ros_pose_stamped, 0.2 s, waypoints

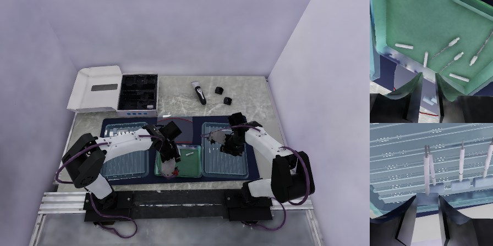R 212 -264 57, 11 14 -98, 97 -21 8, 31. L 195 19 75, -8 -38 -92, -27 90 -35, 19. Camera -177 2 965, 52 -3 -86, -2 -100 3
right_pose: {position: {x: 0.2118, y: -0.2640, z: 0.0573}, orientation: {x: -0.773, y: -0.628, z: -0.087, w: 0.020}}
right_gripper: {position: 0.0309}
left_pose: {position: {x: 0.1955, y: 0.0185, z: 0.0749}, orientation: {x: 0.124, y: -0.972, z: 0.190, w: 0.065}}
left_gripper: {position: 0.0190}

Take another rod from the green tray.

right_pose: {position: {x: 0.1803, y: -0.2748, z: 0.0522}, orientation: {x: -0.732, y: -0.677, z: -0.046, w: 0.053}}
right_gripper: {position: 0.0000}
left_pose: {position: {x: 0.1820, y: 0.0698, z: 0.0517}, orientation: {x: 0.089, y: -0.994, z: 0.008, w: 0.069}}
left_gripper: {position: 0.0197}
